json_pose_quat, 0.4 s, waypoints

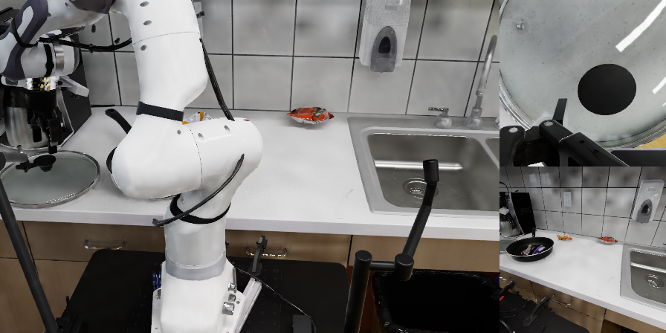R 408 471 291, -12 10 -99, -67 -75 1, 86. Camera -715 -143 950, 85 5 -52, 7 -100 1
{"arm": {"position": [0.408, 0.471, 0.291], "rotation": [0.024, -0.932, 0.355, 0.073], "gripper": 0.086}}

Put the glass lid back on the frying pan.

{"arm": {"position": [0.406, 0.480, 0.250], "rotation": [0.028, -0.937, 0.341, 0.075]}}
